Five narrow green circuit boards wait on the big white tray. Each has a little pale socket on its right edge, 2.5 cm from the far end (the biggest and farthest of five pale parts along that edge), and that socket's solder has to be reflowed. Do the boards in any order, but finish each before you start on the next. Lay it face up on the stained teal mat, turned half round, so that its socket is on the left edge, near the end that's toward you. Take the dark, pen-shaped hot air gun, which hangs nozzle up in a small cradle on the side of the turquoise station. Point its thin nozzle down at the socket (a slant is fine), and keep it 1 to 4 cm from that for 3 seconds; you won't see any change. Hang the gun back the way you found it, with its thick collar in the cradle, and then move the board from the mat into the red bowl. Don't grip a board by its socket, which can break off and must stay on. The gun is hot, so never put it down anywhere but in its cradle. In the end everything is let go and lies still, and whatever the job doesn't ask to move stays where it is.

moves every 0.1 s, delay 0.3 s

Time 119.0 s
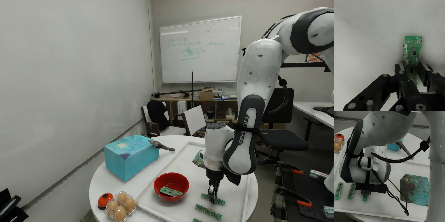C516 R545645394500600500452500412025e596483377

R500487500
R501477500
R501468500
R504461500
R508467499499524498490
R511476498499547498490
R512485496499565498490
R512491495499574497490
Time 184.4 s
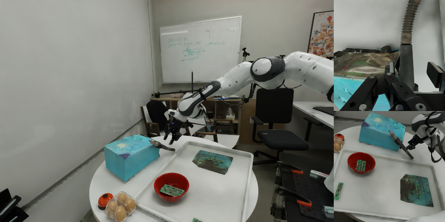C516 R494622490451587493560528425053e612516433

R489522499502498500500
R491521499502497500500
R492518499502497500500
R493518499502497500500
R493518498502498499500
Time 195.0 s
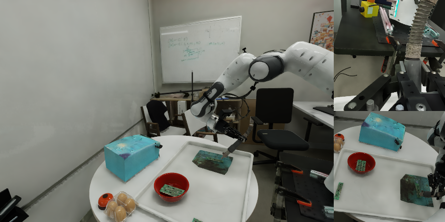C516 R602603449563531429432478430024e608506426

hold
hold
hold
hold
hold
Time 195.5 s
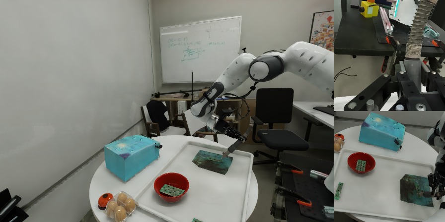C516 R602603449563531429432478430024e608506426

hold
hold
hold
hold
hold
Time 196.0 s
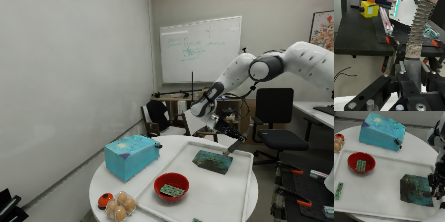C516 R602603449563531429432478430024e608506426

hold
hold
hold
hold
hold
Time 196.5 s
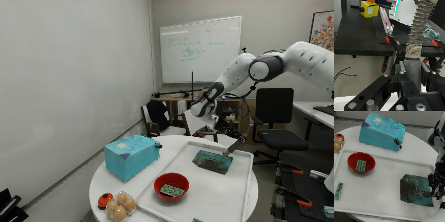C516 R602603449563531429432478430024e608506426

hold
hold
hold
hold
hold
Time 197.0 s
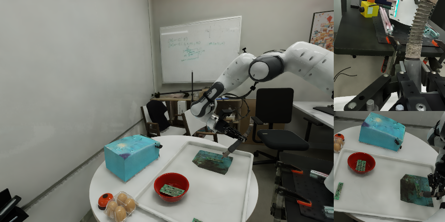C516 R602603449563531429432478430024e608506426

hold
hold
hold
hold
hold
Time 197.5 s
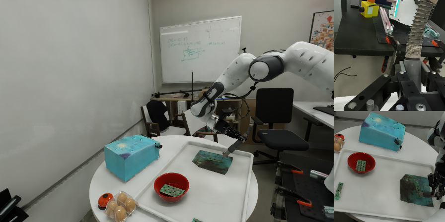C516 R602603449563531429432478430024e608506426

R487500504501496507490
R474500509503493513490
R461500513505490518490
R453499515506488522490
R451498516507487523490
R452498517507487524490
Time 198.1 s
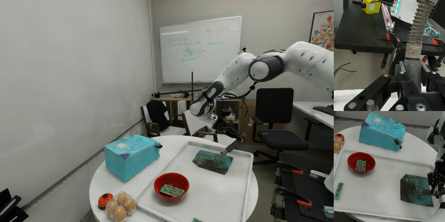C516 R599604451563535431436474428024e608505425

R454499518507487524490
R455499519507486523490
R455500519507486523490
R455500519507486523490
R454501519507486523490
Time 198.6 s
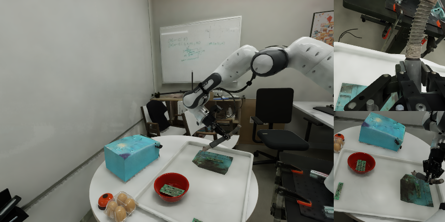C516 R580603456559557443456464418024e606500422

R455501519508486523490
R454502519508486523490
R455502518508486523490
R455502516507486522490
R456503515507486523490
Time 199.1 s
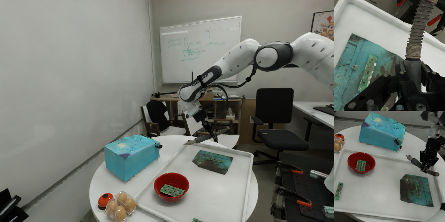C516 R563604463547577456481461410024e607496419

R456503514507486523490
R456504514506487523490
R456503513506487523490
R455504512505487524490
R454504511505488524490
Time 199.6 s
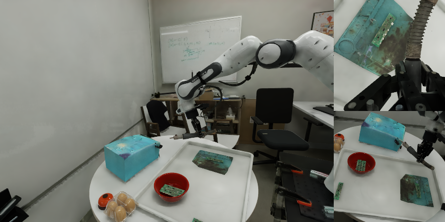C516 R544606470529591470507467406024e607494418

R454505510505488525490
R453506511505488525490
R452507511505488525490
R451509511505488524490
R450511512505488524490
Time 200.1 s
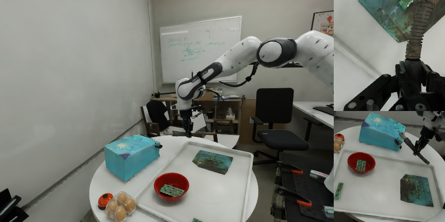C516 R527607476506598481530480407024e608494419

R449512512504488525490
R447513514504488525490
R445512516505488525490
R443511518505488526490
R442510519505489526490
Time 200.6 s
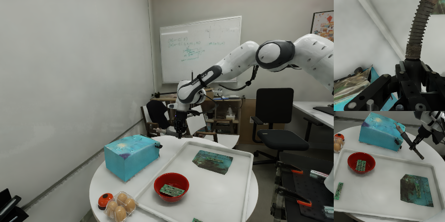C516 R511610481481597486548497412024e609498423

R441510520505489526490
R451514517504491523490
R461519514503494519490
R474522510503497514490
R483522506502499510490
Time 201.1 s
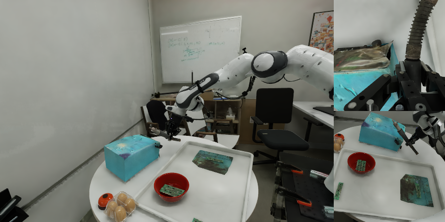C516 R495615485458590486560516422024e609509428

R487521504502501507490
R488518504502501505490
R488511504502501504490
R488510505503501503490
R488509506505501502490
